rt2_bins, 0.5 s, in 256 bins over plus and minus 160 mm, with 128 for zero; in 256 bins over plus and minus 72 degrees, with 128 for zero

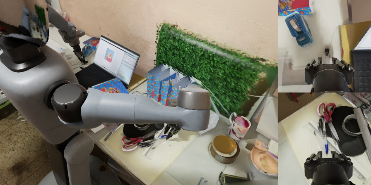R 369 -339 16, -33 16 -93, 60 80 -8, 33. L 483 506 16, 14 -1 -99, -6 -100 0, 37. Camera -171 -617 957, 53 46 -72, 65 -76 0

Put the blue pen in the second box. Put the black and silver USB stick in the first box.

0 128 128 128 128 128 128 255 128 128 127 128 128 128 255
